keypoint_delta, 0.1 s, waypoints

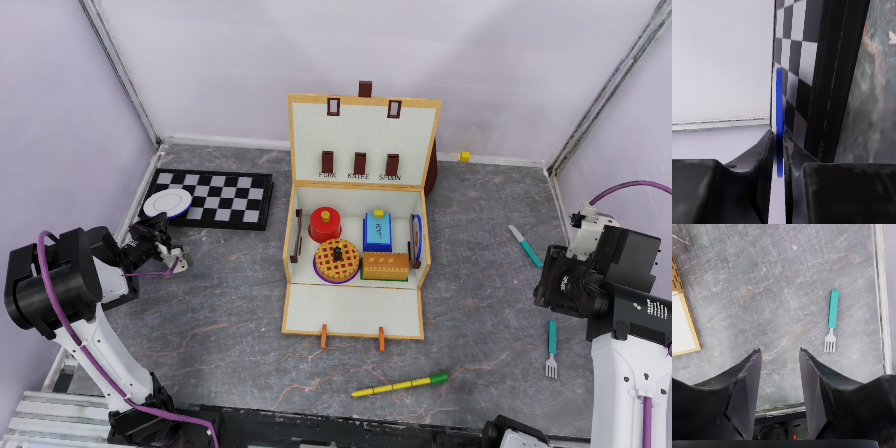R 378 646 294, 17 77 62, 97 -1 -25, 35. L -395 810 552, 48 22 85, 6 96 -29, 8. Camera 884, 1 83 55, 100 -2 0

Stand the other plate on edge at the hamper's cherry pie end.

R501501499494499502503499501 L576402474491519495482540499
